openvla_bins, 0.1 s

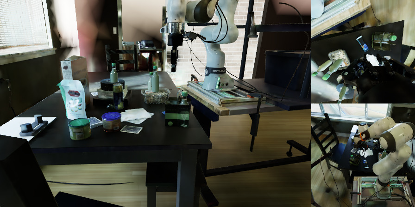R 92 -173 1006, -2 95 32, -16 32 -93, 44. Camera 402, 0 -95 -32

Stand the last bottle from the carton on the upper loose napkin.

132 133 118 128 128 128 128
